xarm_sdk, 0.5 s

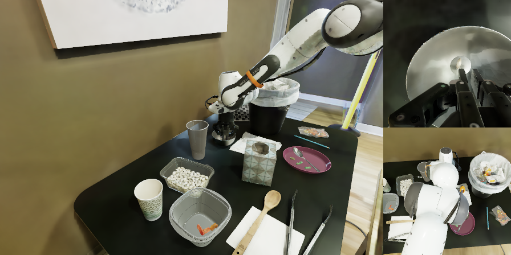R 699 -116 32, 0 2 -100, -88 -48 -1, 13. Camera 214 600 562, 63 -62 -47, -72 -70 -4
arm.set_servo_cartesian([698.9, -116.4, 31.6, -179.3, 1.1, -61.1])
arm.set_gripper_position(129)

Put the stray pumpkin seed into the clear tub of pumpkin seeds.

arm.set_servo_cartesian([707.6, -116.8, 24.3, -178.5, 0.9, -60.9])
arm.set_gripper_position(136)
